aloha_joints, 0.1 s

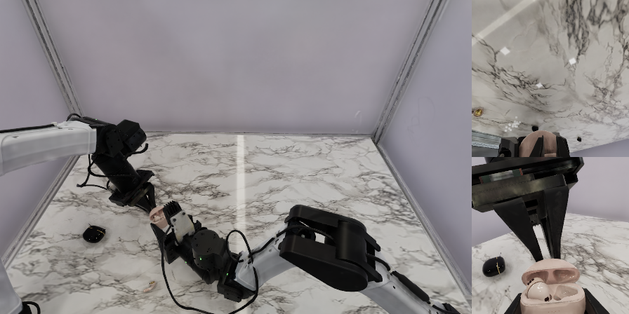R joints 72 144 80 63 25 3, 265 167 88, 69 73 0, 73 -69 -4, 49. L joints -23 104 78 -60 24 -84, 296 202 101, -9 -40 -91, 88 -47 12, 12. Camera -158 -6 673, 75 -1 -66, 0 -100 2
[-0.394, 1.823, 1.369, -1.049, 0.419, -1.465, 0.13, 1.256, 2.505, 1.395, 1.104, 0.435, 0.053, 0.52]

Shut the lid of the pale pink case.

[-0.416, 1.797, 1.358, -1.046, 0.453, -1.492, 0.11, 1.256, 2.505, 1.395, 1.104, 0.435, 0.053, 0.40]
